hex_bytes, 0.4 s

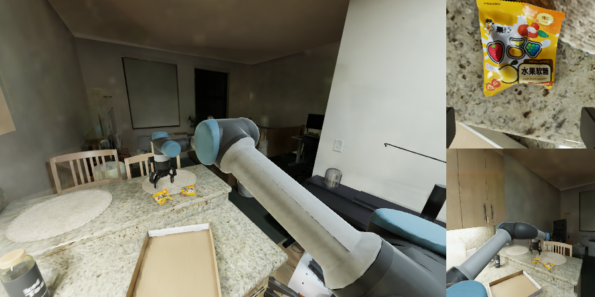R -324 465 775, 0 100 0, 70 0 72, 85. Camera 694, 1 29 96, 100 -3 0

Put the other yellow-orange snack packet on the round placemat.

8047FF803800800800000
